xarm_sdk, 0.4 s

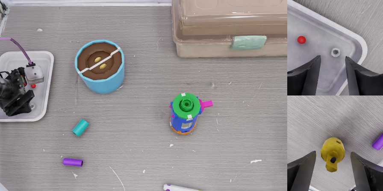R 184 -428 51, 41 30 -86, 60 -80 1, 67. L 360 400 38, 24 -44 -86, -89 -46 -1, 47. Camera 0 8 856, 42 4 -90, 2 -100 -4
right.set_servo_cartesian([183.9, -427.8, 51.1, 179.4, -30.3, 37.2])
right.set_gripper_position(632)
left.set_servo_cartesian([360.1, 399.7, 37.6, -179.4, -30.2, -63.1])
left.set_gripper_position(445)

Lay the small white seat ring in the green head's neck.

right.set_servo_cartesian([187.6, -424.1, 38.9, 179.5, -30.3, 37.6])
right.set_gripper_position(644)
left.set_servo_cartesian([359.6, 392.4, 20.8, -180.2, -30.4, -62.2])
left.set_gripper_position(441)
